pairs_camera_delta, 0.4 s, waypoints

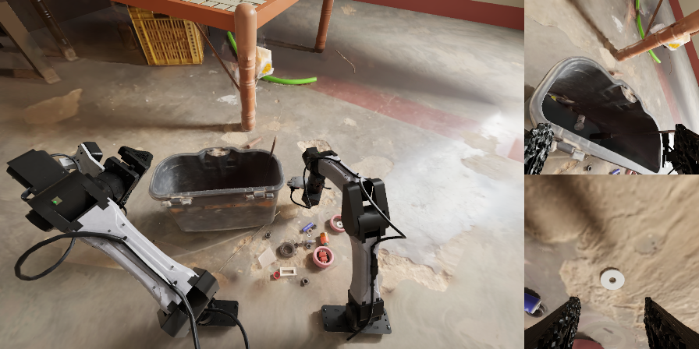R 198 106 942, 0 62 78, 35 -74 58, 51. L -294 -11 547, 12 -37 92, 64 -68 -36, 94. Camera 850, 1 -62 -78

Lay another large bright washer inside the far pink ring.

R: position x=-2 y=+11 z=+14 rotation rx=-0.5 ry=-0.2 rz=+0.2 grip=+1 | L: position x=+0 y=+0 z=+0 rotation rx=+0.1 ry=+0.1 rz=+0.1
